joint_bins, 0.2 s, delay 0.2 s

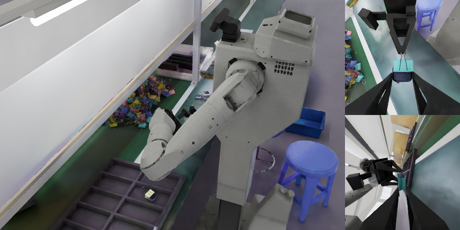R joints 0 -64 64 120 -106 12 25, 294 -58 121, 54 84 -3, 20 -16 -97, 18. L joints 48 54 -83 -122 4 15 47, 328 3 131, -15 -61 -78, -81 53 -26, 45. Camera -234 1477 1304, 31 -76 -56, -93 -38 0

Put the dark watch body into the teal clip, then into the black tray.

128 128 128 128 128 128 128 160 128 128 128 128 128 128 128 0
